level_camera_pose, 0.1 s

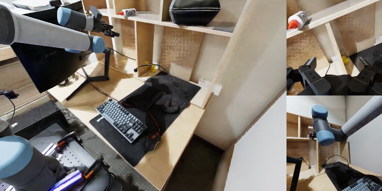R -178 211 865, 70 37 61, 54 29 -79, 85. Camera 646, 0 66 76, 100 0 0
R455553466570537561554529421085

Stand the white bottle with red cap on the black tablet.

R451536485568523570571505429085
